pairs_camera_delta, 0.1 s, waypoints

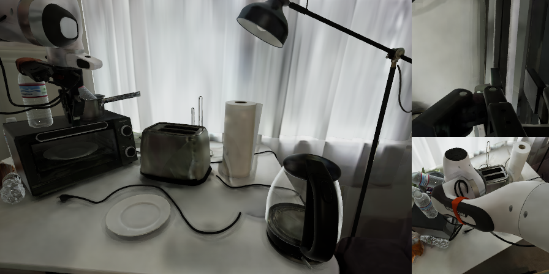R -415 -50 655, -15 89 42, -74 -38 55, 26. Camera 403, 2 -95 -33

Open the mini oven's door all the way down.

position x=+3 y=-3 z=-5 rotation rx=+0.2 ry=-0.6 rz=-0.6 grip=-1
